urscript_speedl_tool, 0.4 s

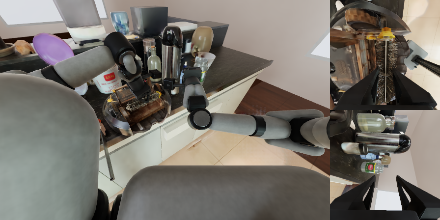R 104 245 467, 1 9 100, -5 -99 9, 52. L -94 337 403, 17 96 22, 59 8 -80, 30. Base. Camera 458, 0 72 70, 100 0 0

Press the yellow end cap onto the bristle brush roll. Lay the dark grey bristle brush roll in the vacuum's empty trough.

speedl(in_tool([0.001, -0.008, 0.000, 0.03, 0.00, 0.00]), a=5) # right
rq_move(105) # right
speedl(in_tool([-0.006, -0.003, 0.013, 0.00, 0.00, 0.00]), a=5) # left
rq_move(255) # left
set_base([0.000, 0.000, 0.000])
